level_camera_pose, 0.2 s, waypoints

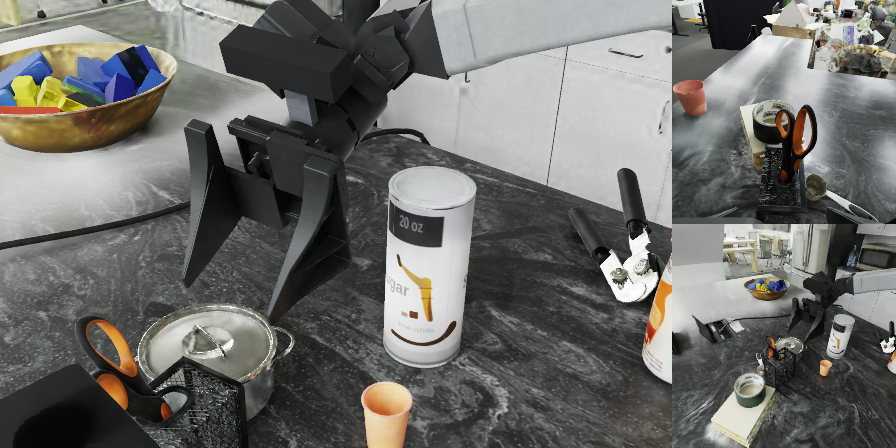R -75 323 458, -51 32 -80, -85 -6 52, 74. Camera 488, 0 50 86, 100 0 0
R481581364449532420415494552074

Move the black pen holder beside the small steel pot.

R481582364450533420415496552074
